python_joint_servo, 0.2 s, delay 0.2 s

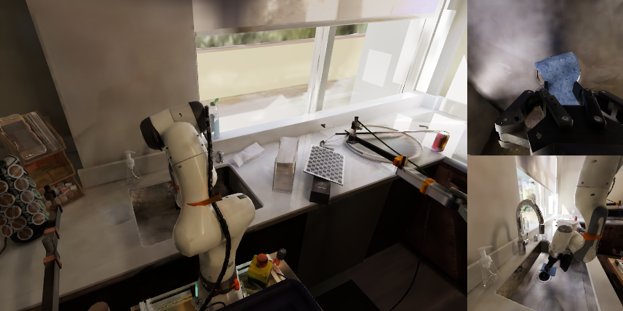R joints 16 39 -24 -135 -36 190 49, 536 -46 -82, 28 -14 -95, 26 96 -7, 47. Camera -554 176 904, 78 -33 -53, -38 -92 0
arm.servo_j([0.277, 0.677, -0.417, -2.352, -0.628, 3.324, 0.860])
arm.gripper.move(0.047)

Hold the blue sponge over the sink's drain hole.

arm.servo_j([0.103, 0.824, -0.287, -2.184, -0.676, 3.357, 0.811])
arm.gripper.move(0.009)
